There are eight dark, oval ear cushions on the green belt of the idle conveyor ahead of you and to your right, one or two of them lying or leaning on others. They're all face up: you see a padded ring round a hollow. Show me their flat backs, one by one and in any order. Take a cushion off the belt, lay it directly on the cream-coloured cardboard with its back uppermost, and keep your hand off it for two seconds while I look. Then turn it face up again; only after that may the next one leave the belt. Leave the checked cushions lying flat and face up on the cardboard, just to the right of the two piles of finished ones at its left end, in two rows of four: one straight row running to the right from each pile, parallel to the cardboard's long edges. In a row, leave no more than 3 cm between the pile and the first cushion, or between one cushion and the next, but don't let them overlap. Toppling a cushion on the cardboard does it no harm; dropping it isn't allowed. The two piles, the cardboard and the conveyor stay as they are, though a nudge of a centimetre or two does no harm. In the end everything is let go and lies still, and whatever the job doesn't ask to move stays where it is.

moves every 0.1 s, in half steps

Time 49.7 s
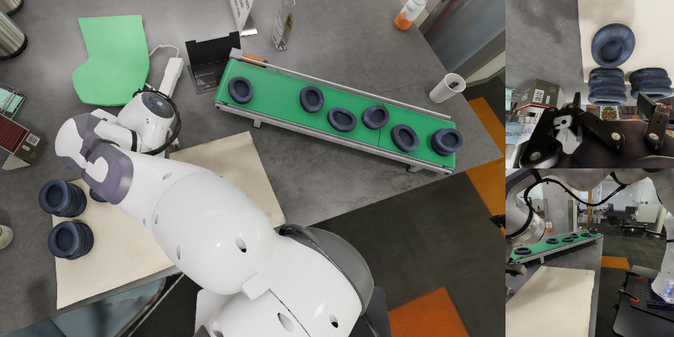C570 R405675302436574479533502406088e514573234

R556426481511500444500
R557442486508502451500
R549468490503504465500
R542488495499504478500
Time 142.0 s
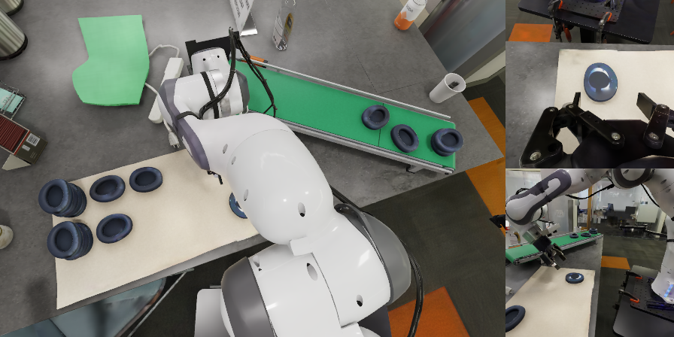C570 R505682302522575437406500467088e524579244

R499500506
R499500506
R501500506
R501500506
R501502504
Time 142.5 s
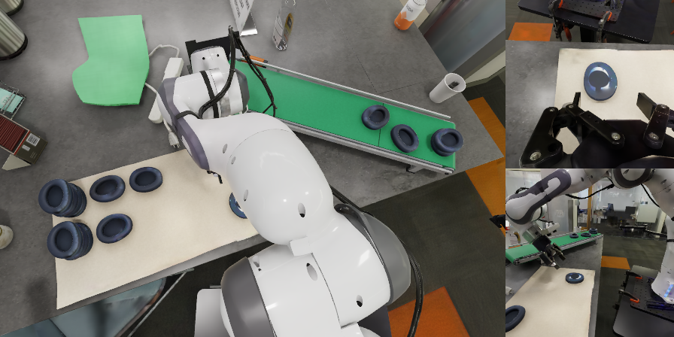C570 R505682303522575438406500467088e524580244

hold
R502504502
hold
hold
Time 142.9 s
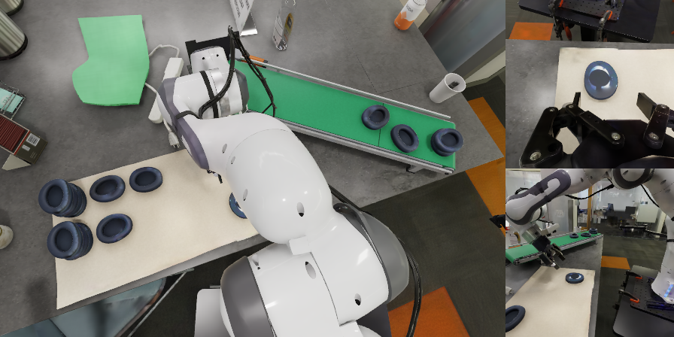C570 R505683303522575438406500467088e524580244

hold
R502496498
R502496498
R501496496
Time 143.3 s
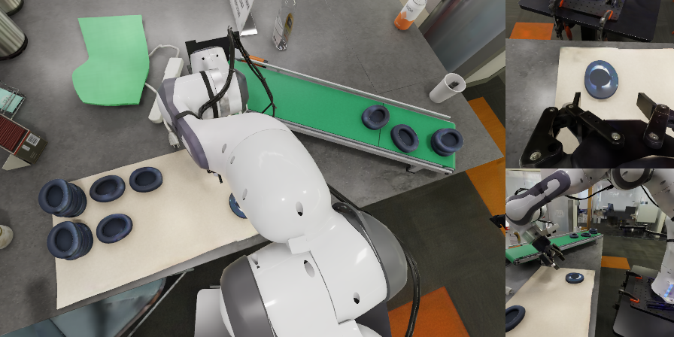C570 R505683303522575438406500466088e524580244

R501496496
R501496496
R500498498
hold
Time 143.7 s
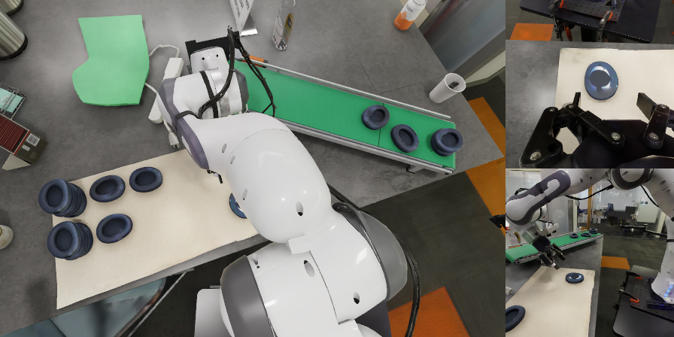C570 R505683303522575437406500466088e524580244

hold
hold
hold
hold
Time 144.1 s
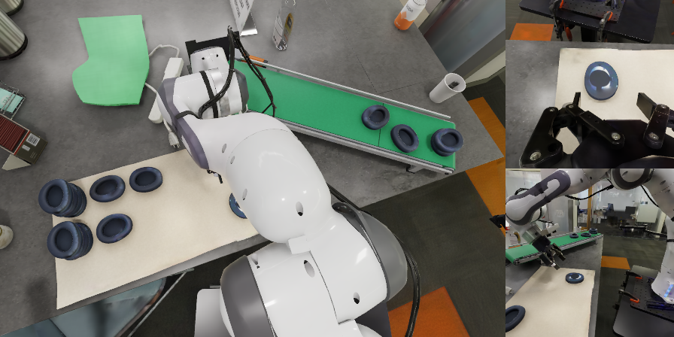C570 R505683303522575437406500466088e524580244

hold
hold
hold
hold
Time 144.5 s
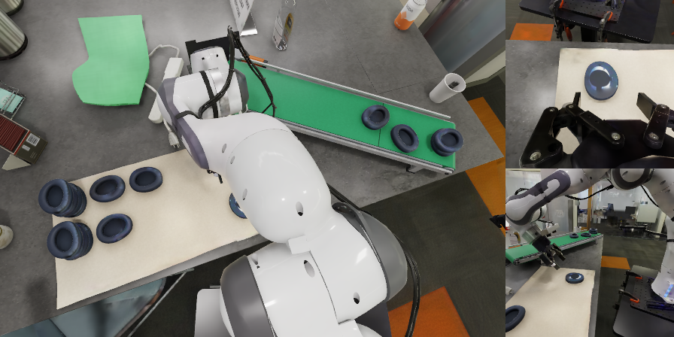C570 R505683303522575437406500466088e524580244

hold
hold
hold
hold
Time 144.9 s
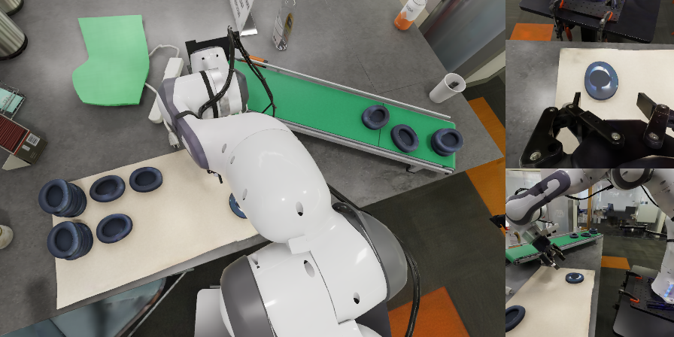C570 R505683303522575437406500466088e524580244

hold
hold
R503516494494500499500
R506534487487502496500
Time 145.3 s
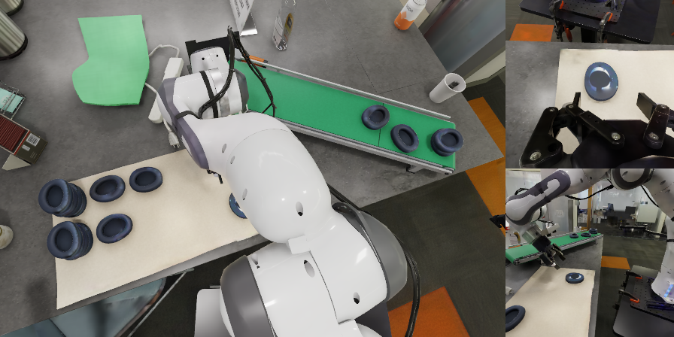C570 R505683302523574437406500466088e524581245

R510556483483502494500
R510574483481502492500
R512582482479502493500
R512580482479502493500
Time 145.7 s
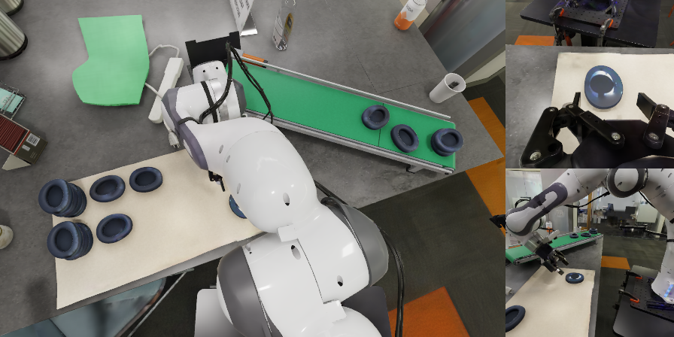C570 R507691298525566430406501466088e523588248

R513566474481502494500
R514552468483502494500
R509532477488502498500
R509520477490502497500
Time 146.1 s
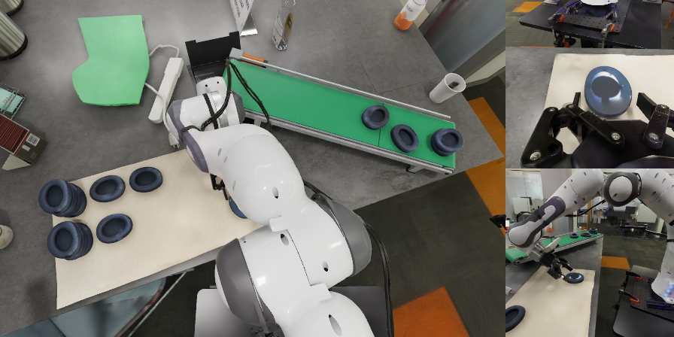C570 R510698293527559424406501467088e522594250

R509514475492502499500
R510512472492502499500
R509512475494502499500
R510512472494502499500
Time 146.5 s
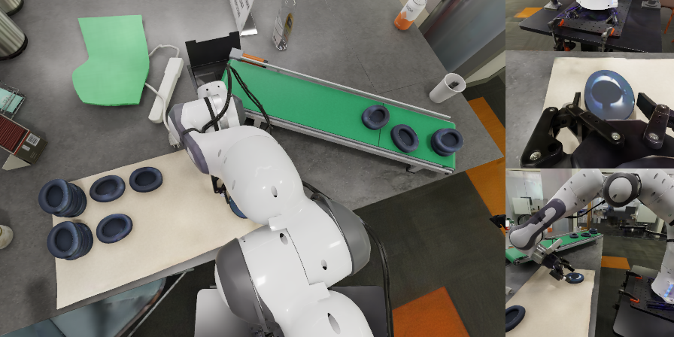C570 R511699290528557423406501467088e522594250

R509512473
R509510473494502501500
R509510473
R509508473496502501500
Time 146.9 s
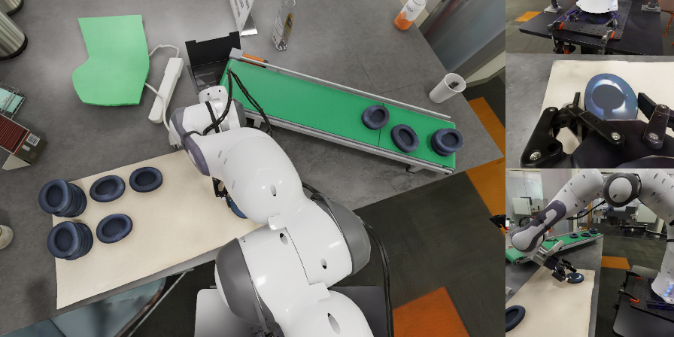C570 R512700287528554421406501467088e522594250

R509506475
R505504479
R504502485
R503502490
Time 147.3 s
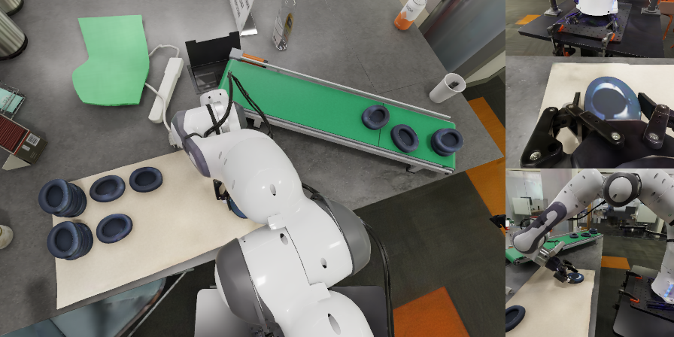C570 R512700286529553420406501467088e522594250

R501502492
R501502492
R501502492
R501504494
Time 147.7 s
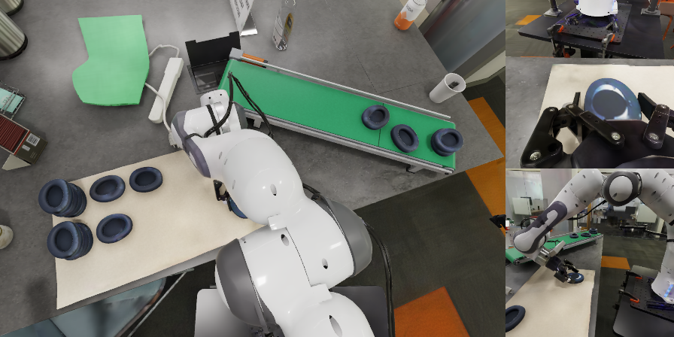C570 R513700285529553420406501467088e522593250

R499504496
hold
hold
hold
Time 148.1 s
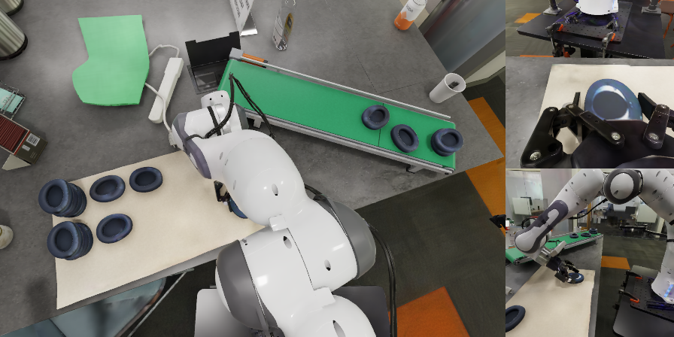C570 R513700284528554421406501467088e522592250

hold
hold
hold
hold
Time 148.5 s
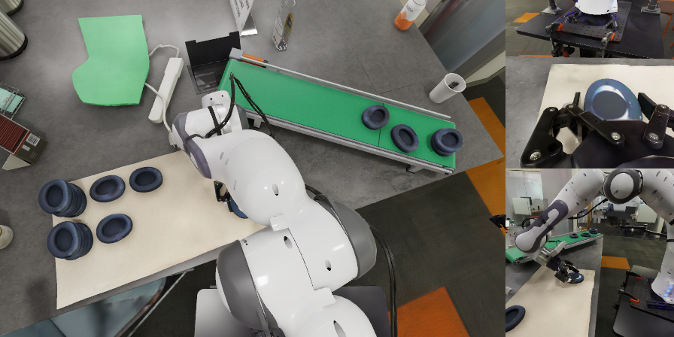C570 R513700284528554421405500467088e522592250

hold
hold
R498500502498500498460
R500500502498500498460
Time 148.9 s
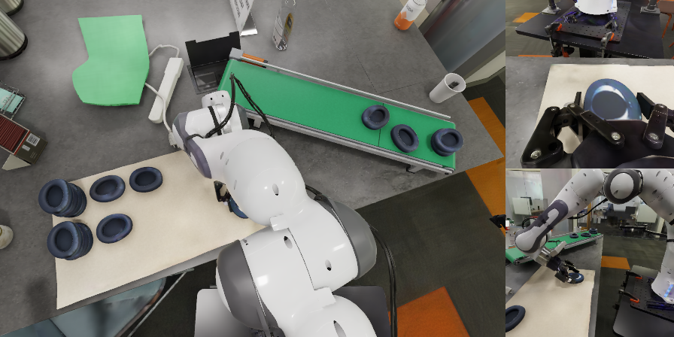C570 R513700284527554420405500467082e523592250

R500500502498500498460
R500502502498500498460
R500502500498500498460
R500502500498500498460
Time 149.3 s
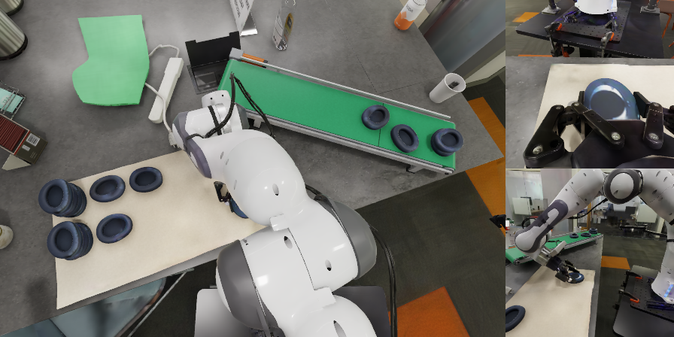C570 R512700284527554421405500468077e523592250

R500502500498500498460
hold
hold
hold
